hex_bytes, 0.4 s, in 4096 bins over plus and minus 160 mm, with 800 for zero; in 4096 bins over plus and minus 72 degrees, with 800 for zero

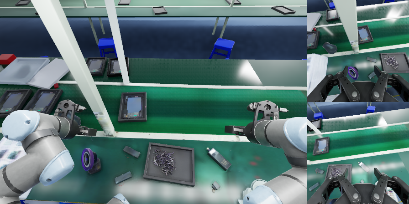R 340 548 297, 6 87 50, 98 3 -17, 88. L -314 580 328, 5 89 45, 99 2 -17, 87. Camera 965, -1 76 64, 100 2 0

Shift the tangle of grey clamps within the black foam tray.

5CF4E3B1F7497C7A9E000798990C8D74A78BAE9270
